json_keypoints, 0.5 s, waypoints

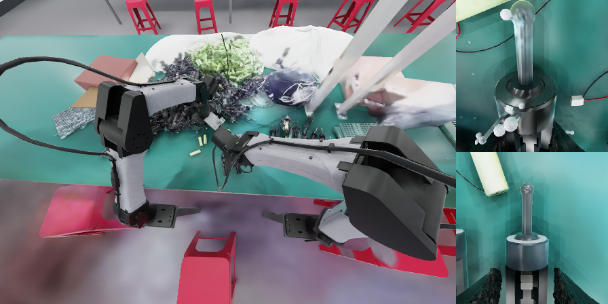R 245 -20 21, 26 6 -96, 23 -97 0, 38. L 448 143 16, 20 9 -98, -82 56 -11, 26. Camera 48 -14 563, 39 5 -92, 6 -100 -3
{"right": {"points": [214.2, -26.4, 136.8, 238.8, 8.5, 21.0, 251.9, -47.7, 21.2]}, "left": {"points": [425.0, 133.0, 132.9, 429.4, 156.2, 13.0, 467.3, 130.5, 18.3]}}

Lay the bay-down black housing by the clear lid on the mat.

{"right": {"points": [234.6, -72.6, 195.3, 264.3, -27.2, 84.5, 281.2, -82.2, 81.4]}, "left": {"points": [444.3, 179.7, 154.2, 444.1, 150.1, 37.4, 461.7, 141.5, 41.3]}}
